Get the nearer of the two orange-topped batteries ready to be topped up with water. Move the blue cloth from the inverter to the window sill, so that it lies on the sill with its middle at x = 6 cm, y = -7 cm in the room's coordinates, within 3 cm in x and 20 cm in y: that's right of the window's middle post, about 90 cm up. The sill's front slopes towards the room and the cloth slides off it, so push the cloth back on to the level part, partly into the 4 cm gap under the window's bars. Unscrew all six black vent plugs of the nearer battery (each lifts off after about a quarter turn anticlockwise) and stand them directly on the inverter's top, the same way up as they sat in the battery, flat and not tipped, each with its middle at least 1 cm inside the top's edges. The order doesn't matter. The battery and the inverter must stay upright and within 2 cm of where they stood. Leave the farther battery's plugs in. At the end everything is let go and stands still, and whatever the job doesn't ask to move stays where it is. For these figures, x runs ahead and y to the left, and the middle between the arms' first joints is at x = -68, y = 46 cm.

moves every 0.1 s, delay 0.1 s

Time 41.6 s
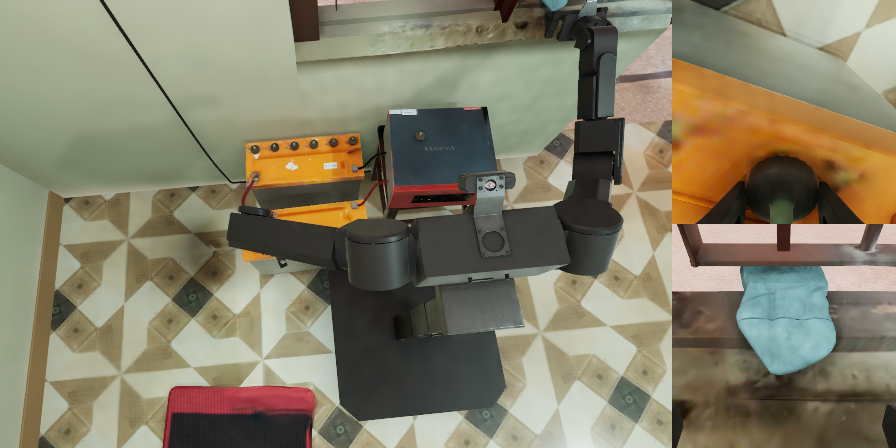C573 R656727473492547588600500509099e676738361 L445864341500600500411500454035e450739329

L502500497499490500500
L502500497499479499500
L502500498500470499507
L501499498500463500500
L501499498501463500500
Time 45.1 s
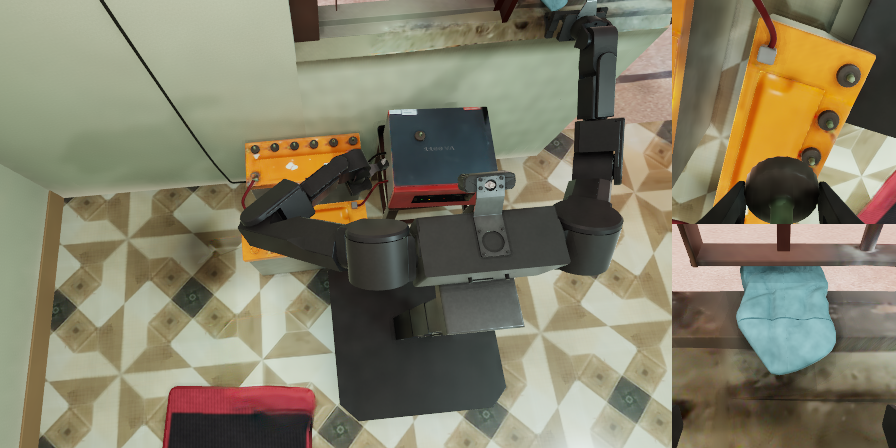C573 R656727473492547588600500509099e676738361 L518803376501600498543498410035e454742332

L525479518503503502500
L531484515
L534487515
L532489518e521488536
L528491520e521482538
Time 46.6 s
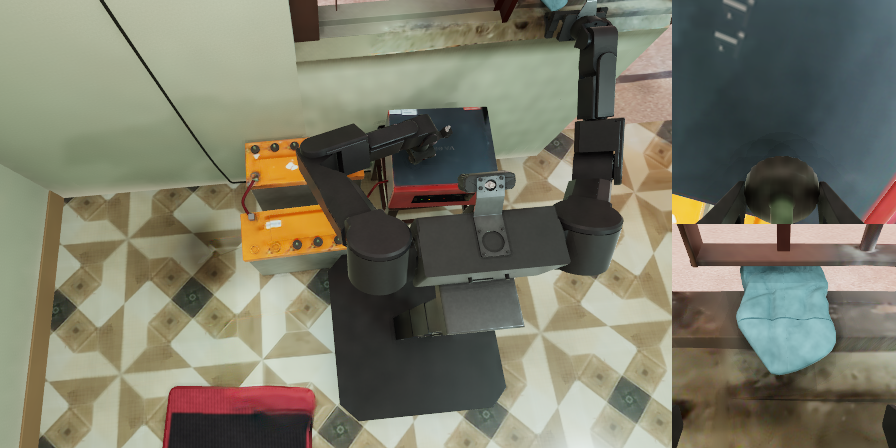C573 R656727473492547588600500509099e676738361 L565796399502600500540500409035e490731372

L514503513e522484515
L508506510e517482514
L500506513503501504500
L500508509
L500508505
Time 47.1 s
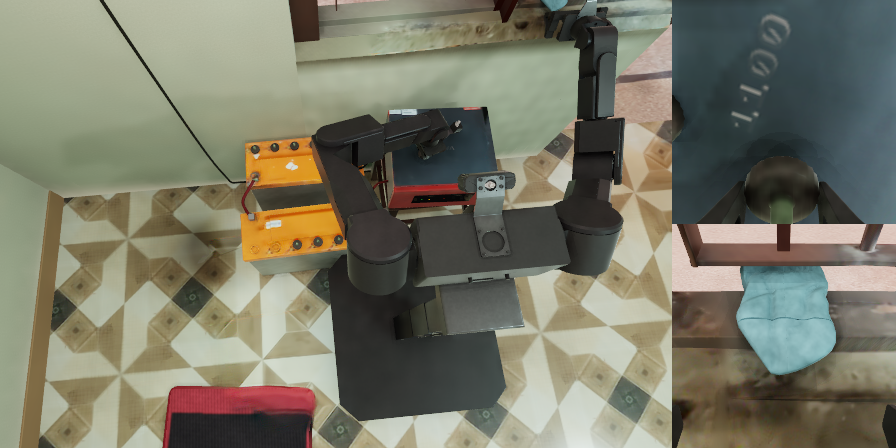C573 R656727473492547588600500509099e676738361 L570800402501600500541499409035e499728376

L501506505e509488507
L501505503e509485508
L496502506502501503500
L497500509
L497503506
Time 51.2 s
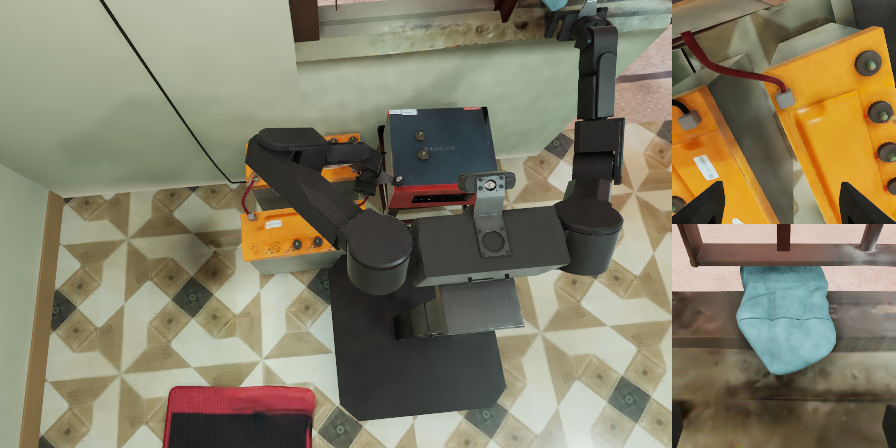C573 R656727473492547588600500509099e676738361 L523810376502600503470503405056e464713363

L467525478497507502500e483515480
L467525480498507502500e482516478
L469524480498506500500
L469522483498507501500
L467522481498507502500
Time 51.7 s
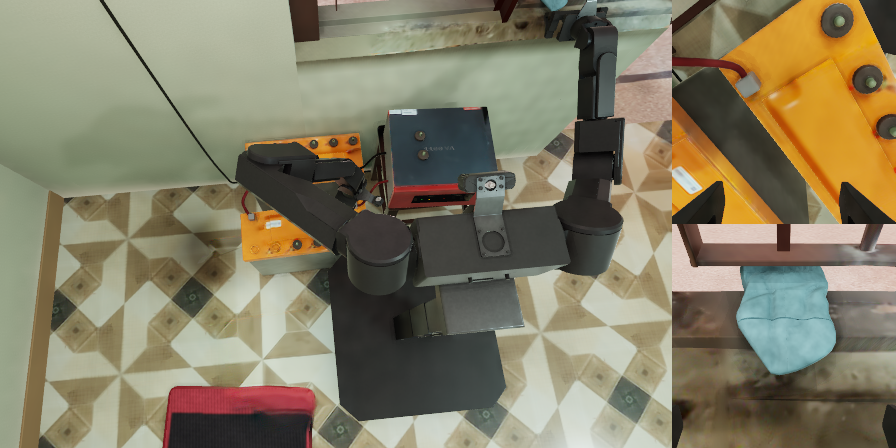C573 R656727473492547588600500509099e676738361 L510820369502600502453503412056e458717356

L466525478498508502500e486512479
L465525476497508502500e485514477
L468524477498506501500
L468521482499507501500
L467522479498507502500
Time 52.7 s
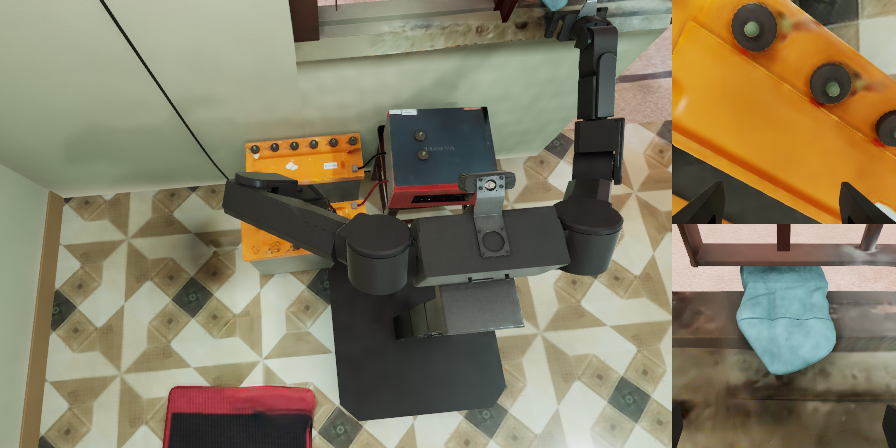C573 R656727473492547588600500509099e676738361 L485840355503600503423504437056e450725343

L463523475497508503500e492513479
L461523474498508504500e491514475
L464523475499505502500
L465521480499507502500
L472514485498504503500
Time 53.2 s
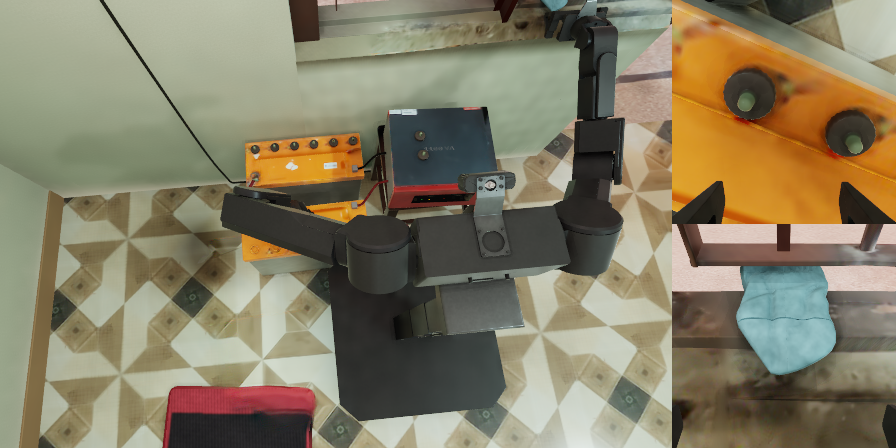C573 R656727473492547588600500509099e676738361 L473851348504600502412504452056e449730337

L478516486498501504500e498512486
L485519489499502502500e501517485
L488520487
L486516491
L495514497
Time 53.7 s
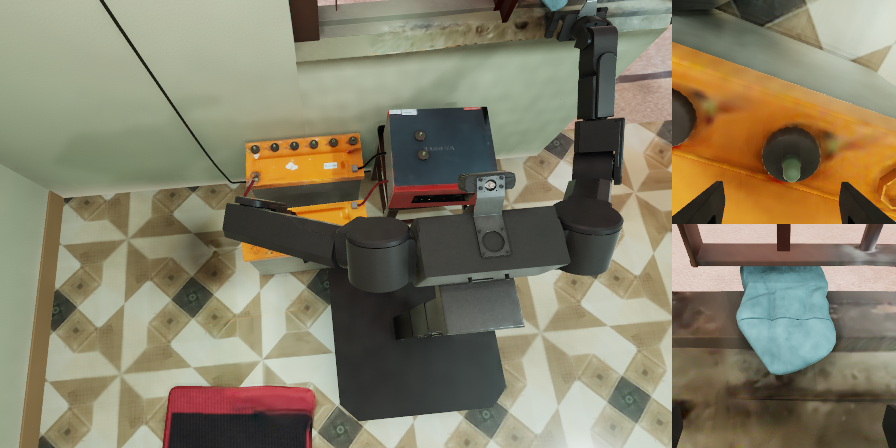C573 R656727473492547588600500509099e676738361 L464857343500600500411500454056e449735334

L501513497
L501512496
L499511496
L499511496
L500511496
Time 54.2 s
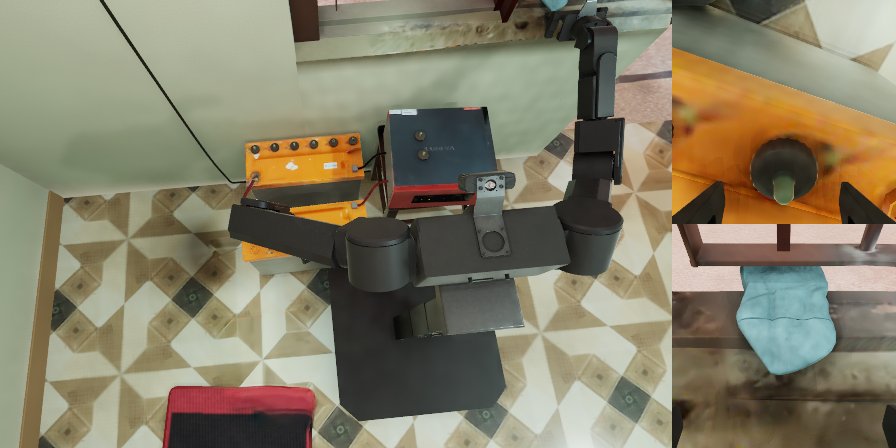C573 R656727473492547588600500509099e676738361 L465862344500600501411500455056e452738334

L501509495
L500506495
L500504495
L501504496
L501504495
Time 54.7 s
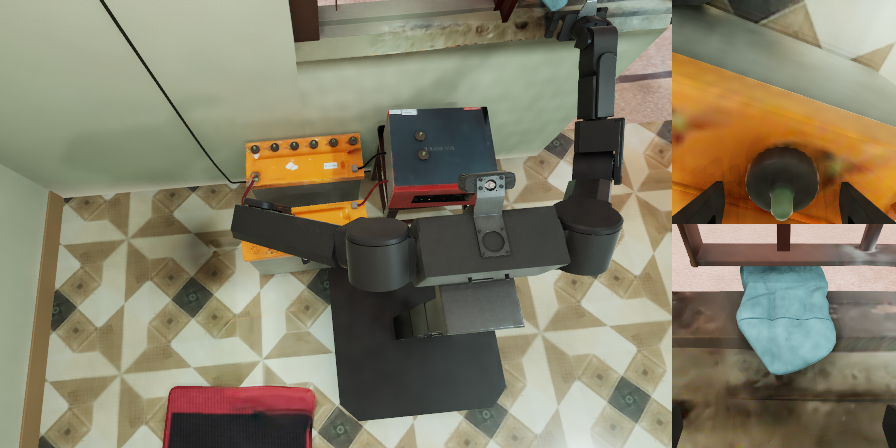C573 R656727473492547588600500509099e676738361 L464863344500600501411500455056e453739334

L501504495e499504494
L501502496
hold
hold
hold
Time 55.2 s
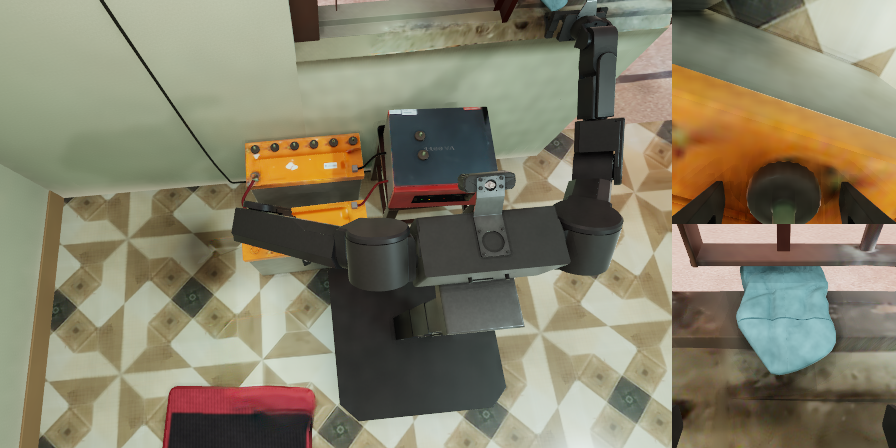C573 R656727473492547588600500509099e676738361 L465864343500600500411500455056e453740333

L499500500500501500475
L499500500500501500475
L498500500500501500487
hold
L498500500500489500500
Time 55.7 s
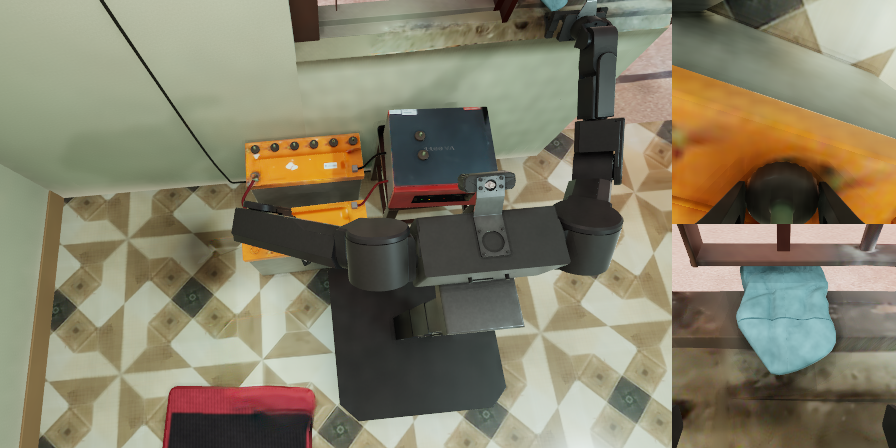C573 R656727473492547588600500509099e676738361 L465864342500600500411500455035e453741332

L498500500500478501500
L499500500501469500500
L500500500501463500507
L500500500501462500500
L500500500501462500500
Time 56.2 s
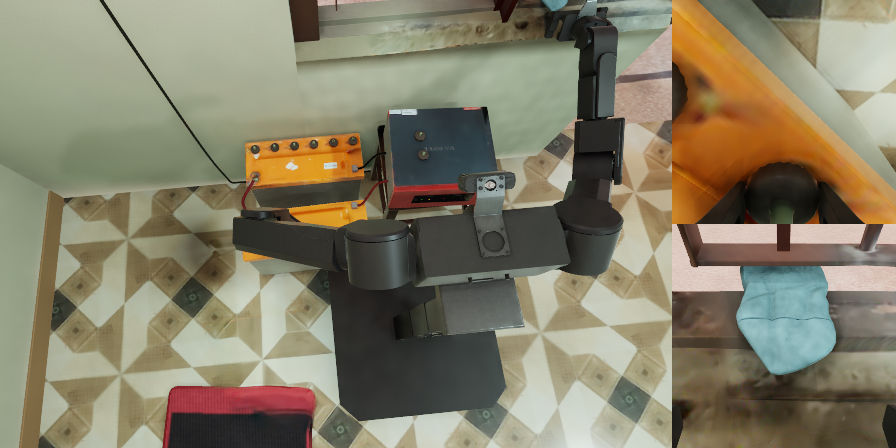C573 R656727473492547588600500509099e676738361 L465864343500600499451499413035e451742327

L500500500501461499500
L499499500501462499500
L498499500501471500500
L499499499500479500500
L500498499500480499500
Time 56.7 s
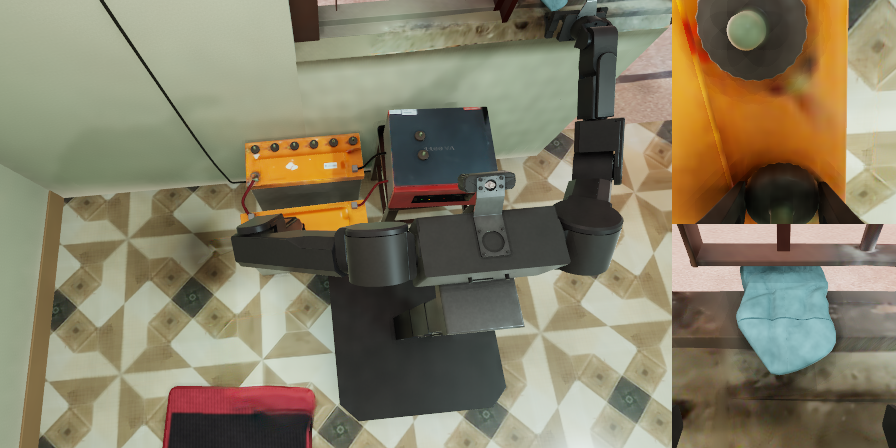C573 R656727473492547588600500509099e676738361 L465864343499600500510500400035e450744320

L500498499501481499500e497503483
L501498499501481499500e497504483
L501498500500480499500
L502487501500490500500
L503476502
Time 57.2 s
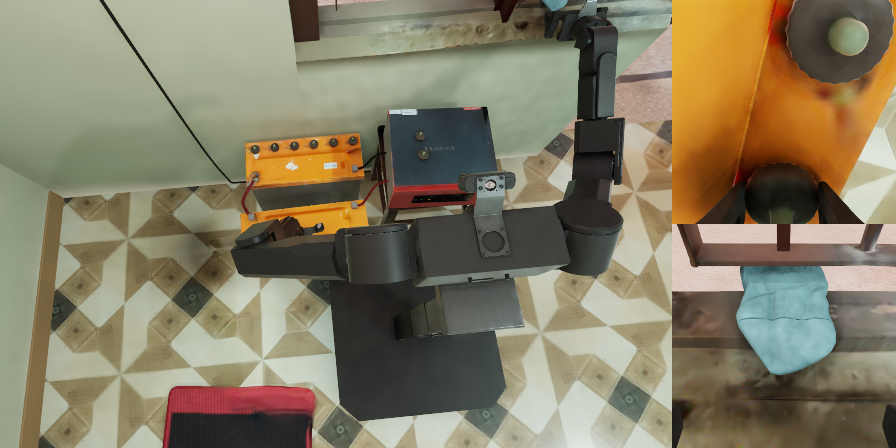C573 R656727473492547588600500509099e676738361 L465863343499600499540500408035e448745314

L516464512
L525460522
L538460533502501497500
L542460542504501497500
L541460544505502498500
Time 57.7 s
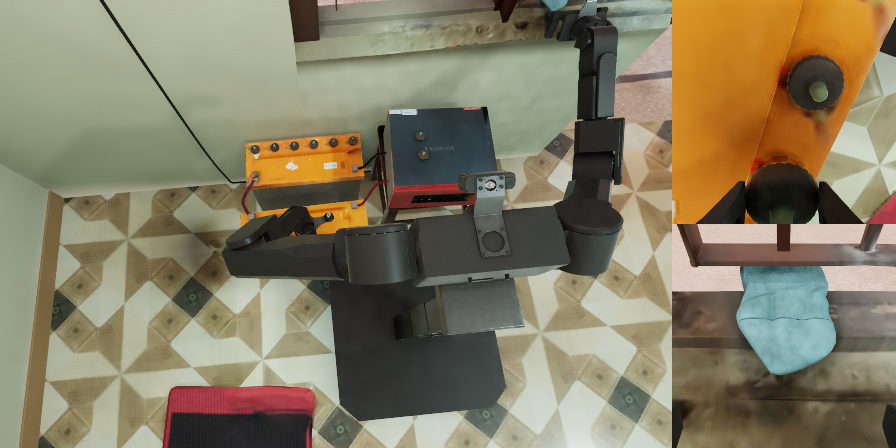C573 R656727473492547588600500509099e676738361 L476847351498600497541498409035e445740314

L542461539503502497500
L546462539503501497500
L548463541504502497500e511510515
L549462540503502497500e513511517
L547462539503501497500
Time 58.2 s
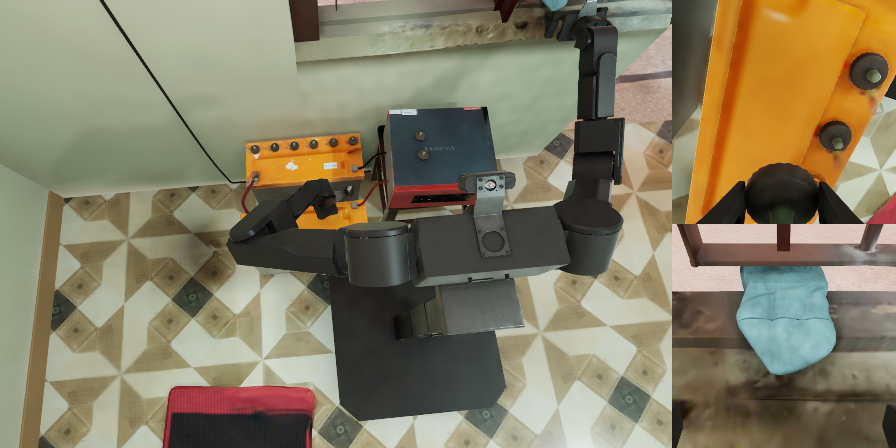C573 R656727473492547588600500509099e676738361 L494830366497600497541498409035e448741321

L545461541504502497500
L543461540503501497500
L543462539503501498500
L544461538503501498500
L543462536503501497500
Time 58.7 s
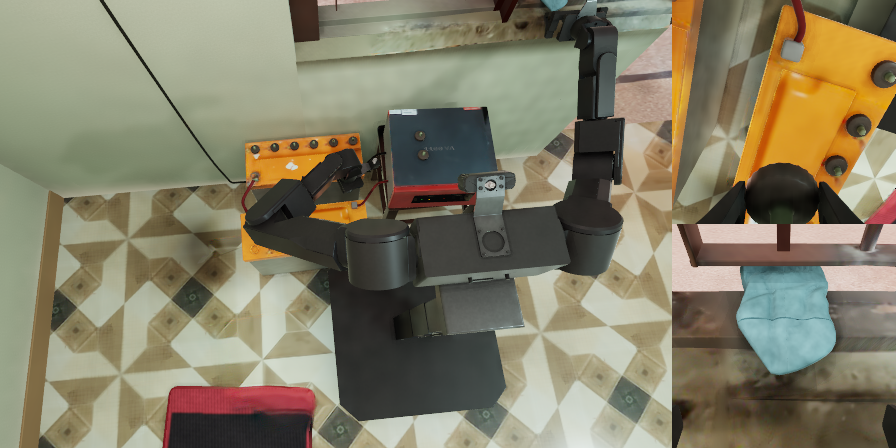C573 R656727473492547588600500509099e676738361 L513813383498600497541498409035e456743335

L540463535503501498500e519486542
L534470530e516480541
L525476527503503501500
L525484522
L526488520
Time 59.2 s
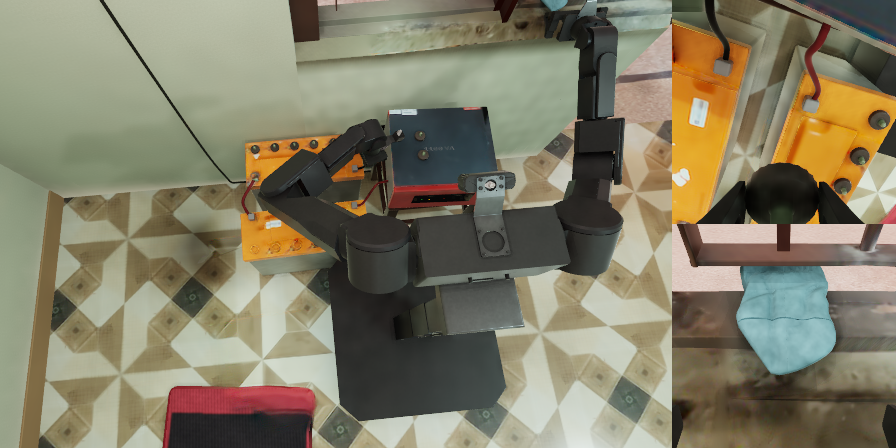C573 R656727473492547588600500509099e676738361 L529800396500600500540500408035e465738351

L528488524e522480534
L528487526e522474536
L522490528502501503500
L526495525
L528500523e531485527
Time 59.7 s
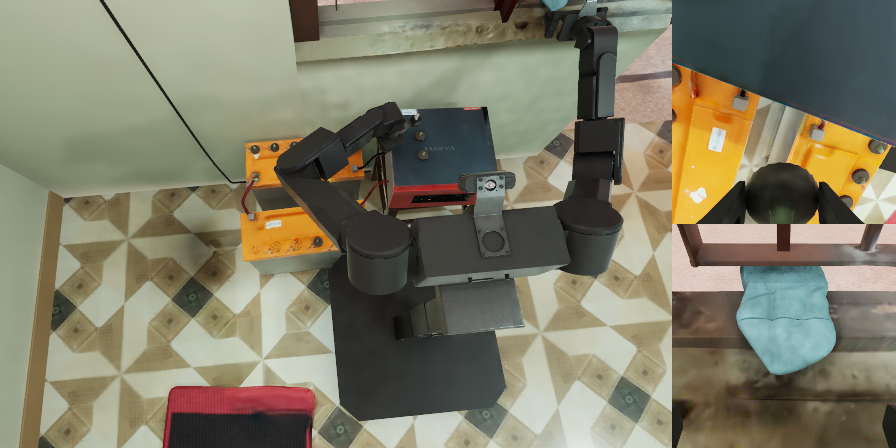C573 R656727473492547588600500509099e676738361 L542796408501600501540500409035e477733364

L527499525e532479528
L520499527502500503500
L520501522
L516504515e524487515
L509507512e518486513
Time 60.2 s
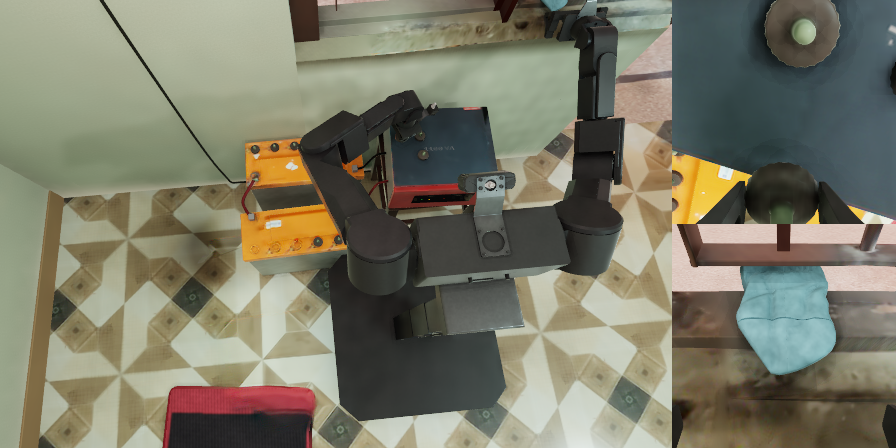C573 R656727473492547588600500509099e676738361 L555798416502600499540498409035e490728373

L502506512502500503500
L502508508
L504508504
L505507504e510493506
L503505503e508491506
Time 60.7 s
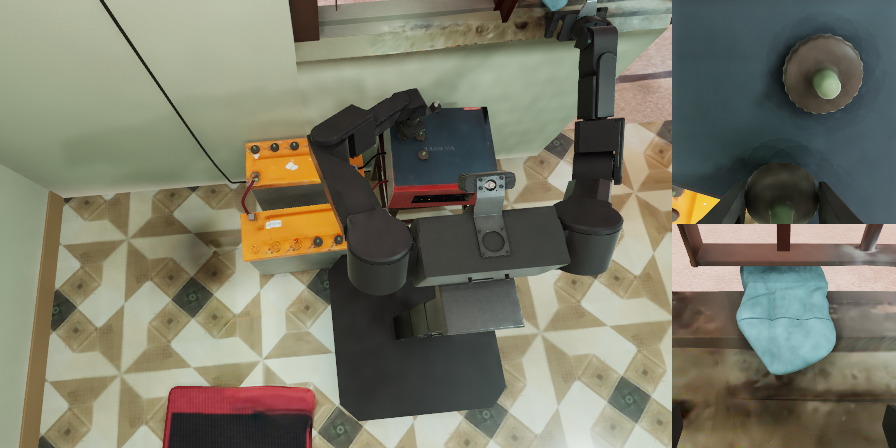C573 R656727473492547588600500509099e676738361 L556802419501600500541500409035e495726376

L500503503
L501501505
L501503504
L502502502
L502501501
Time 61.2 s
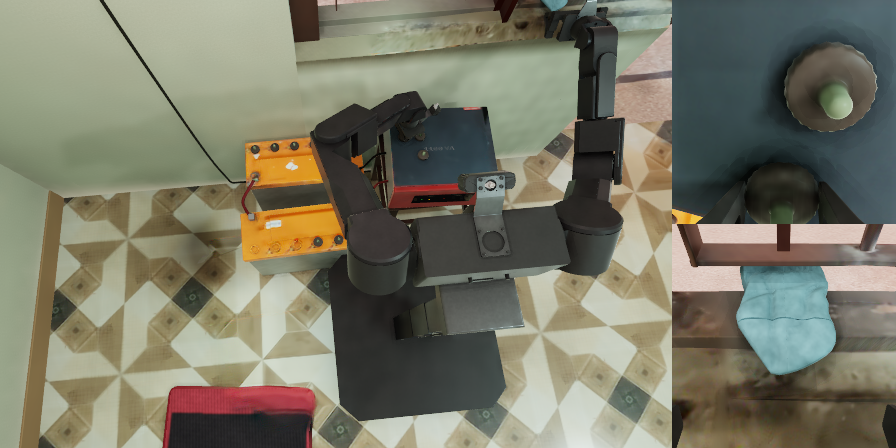C573 R656727473492547588600500509099e676738361 L556804420500600500541500409035e497725377

hold
hold
L502500500
L502500500
hold
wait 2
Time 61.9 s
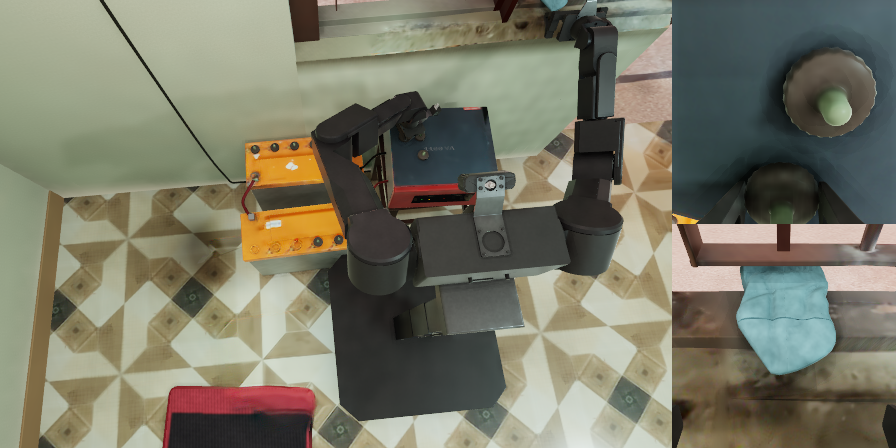C573 R656727473492547588600500509099e676738361 L556804420500600500541500409035e498725377

hold
L500499500500501500523
L500499500500501500523
L500497501500500500514
L500496501
L499485500
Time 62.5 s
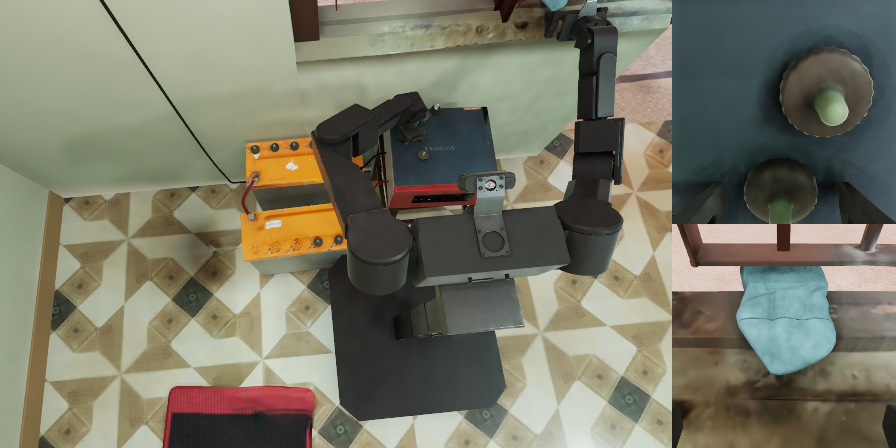C573 R656727473492547588600500509099e676738361 L557804420500600500540500408056e497724377

L498475499e490481504
L491472491501505498500e478477501
L474477485502509501500
L464491475499510500500
L468497471499512500500
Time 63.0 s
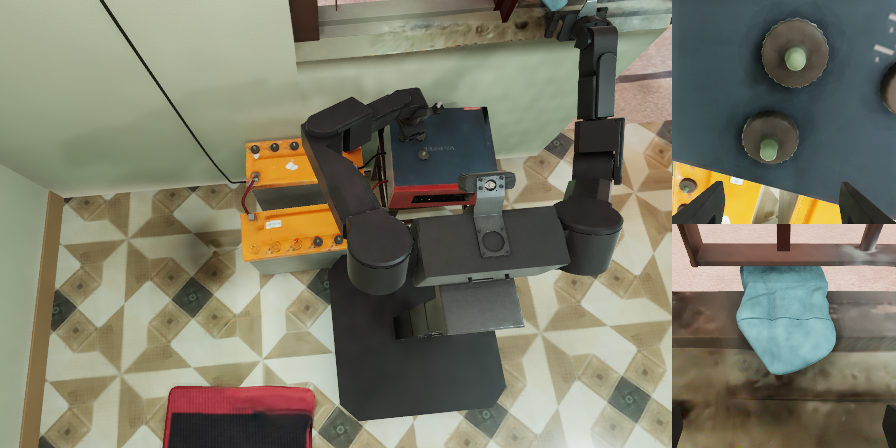C573 R656727473492547588600500509099e676738361 L552794414500600500530500405056e490718377

L472499471500512500500
L473499471499512500500e471487489
L470502472499512500500e472487488
L469503475500512501500
L470507475500511500500
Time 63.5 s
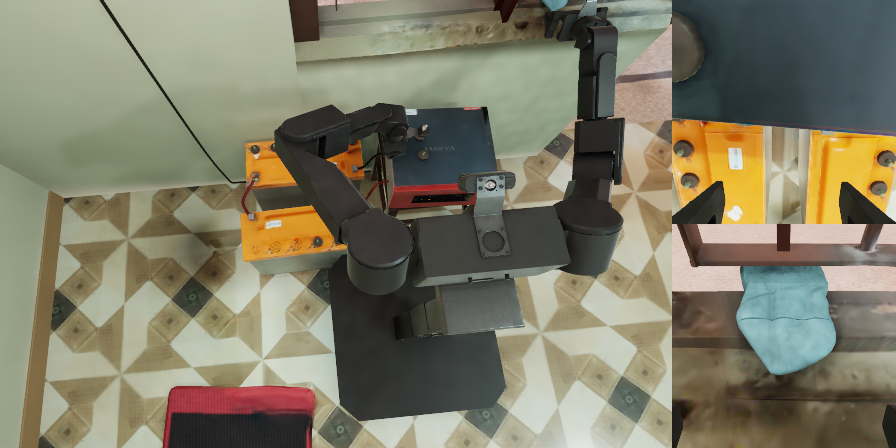C573 R656727473492547588600500509099e676738361 L540796401500600501508501400056e476714371

L472510473499511500500
L472513473499510501500
L473517473499511500500
L475522470497511500500
L474524471497510501500
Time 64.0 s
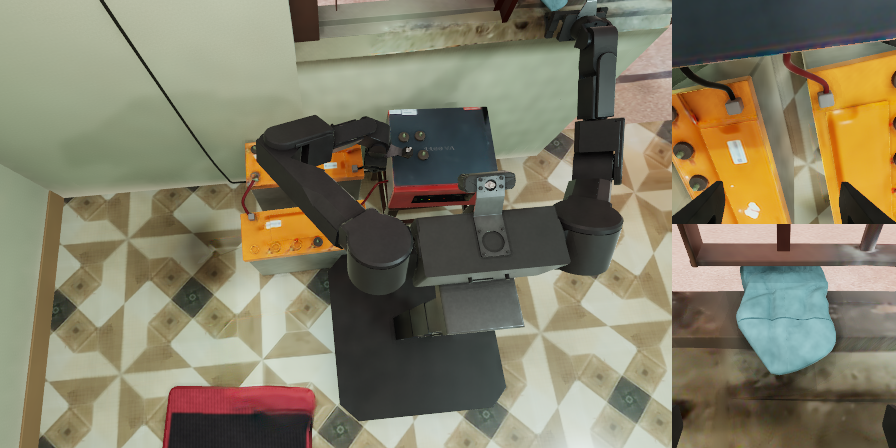C573 R656727473492547588600500509099e676738361 L529802391500600502485502401056e467714366

L476524473498510500500
L476524472498510500500
L475525471497510501500
L476525471497510501500
L476524473498510500500e487512483
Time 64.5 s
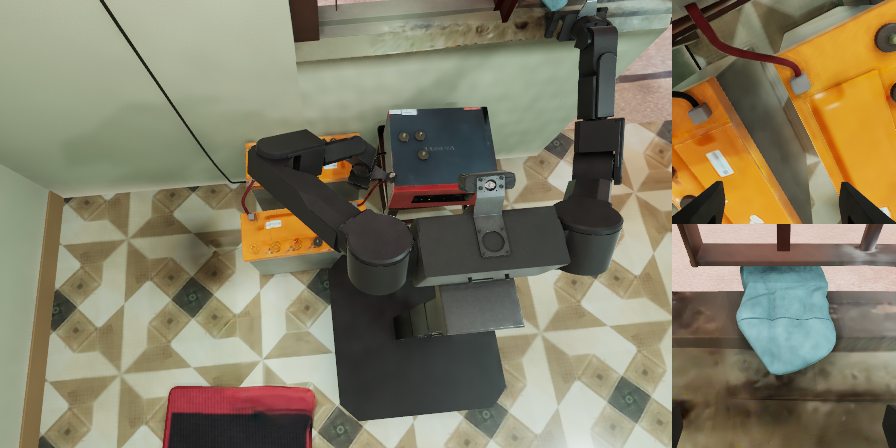C573 R656727473492547588600500509099e676738361 L519814382500600503464503407056e463718361

L475523472497510500500e486512482
L476523471497509500500
L477522475498509501500
L477522472498510501500
L475524470498510501500
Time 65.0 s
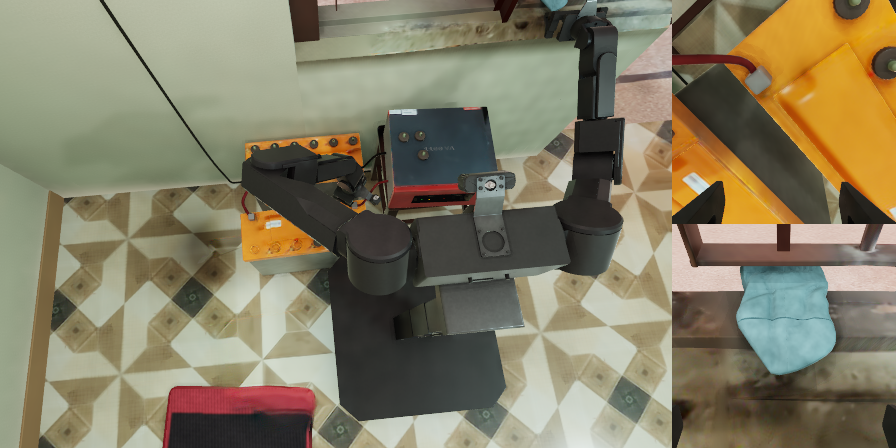C573 R656727473492547588600500509099e676738361 L510825373501600503444503417056e459722356

L474524468497509501500
L475523470497510501500
L475523471497510501500
L473524471498509501500
L470525472498509502500e490512481
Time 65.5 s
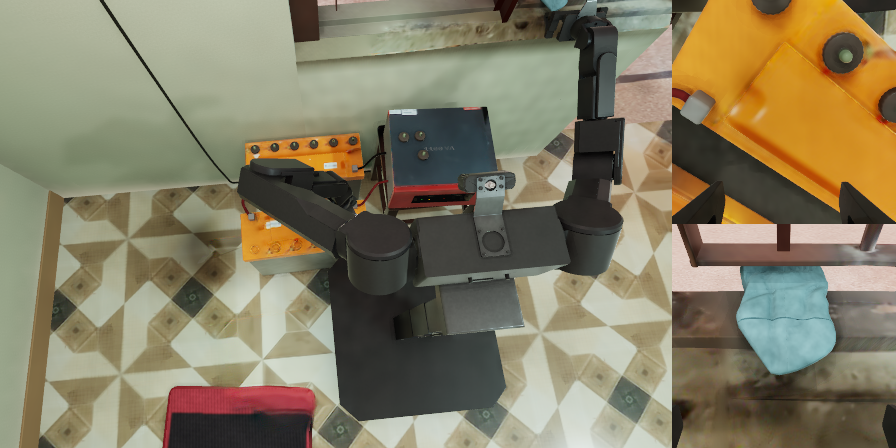C573 R656727473492547588600500509099e676738361 L502837362503600503427504432056e458726352

L469524470497509503500e490514479
L472524471497507501500
L473523475499508501500
L470524474499509503500
L470524471497509503500e493514479
